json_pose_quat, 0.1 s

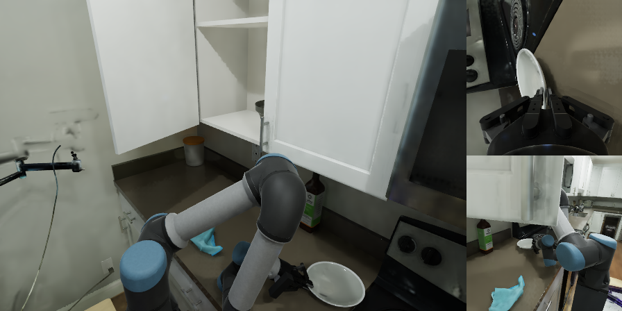R 472 -218 34, 65 -50 -58, -46 35 -82, 8. Camera -178 -551 828, 61 68 -40, 74 -67 0
{"arm": {"position": [0.472, -0.218, 0.034], "rotation": [0.202, -0.395, 0.796, -0.413], "gripper": 0.008}}

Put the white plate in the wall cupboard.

{"arm": {"position": [0.473, -0.219, 0.035], "rotation": [0.204, -0.394, 0.794, -0.416], "gripper": 0.000}}
